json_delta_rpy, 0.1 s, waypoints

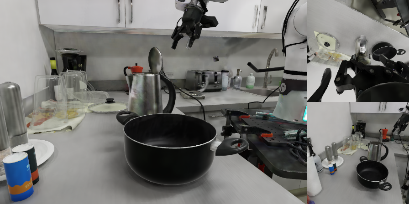R 419 -96 323, 31 22 -92, -65 76 -3, 88. Camera 427 687 282, 13 -96 -23, -99 -13 0

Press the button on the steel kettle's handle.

{"arm": {"position": {"x": 0.8, "y": 0.2, "z": -1.0}, "rotation": {"roll": 0.4, "pitch": -0.3, "yaw": -0.3}}}
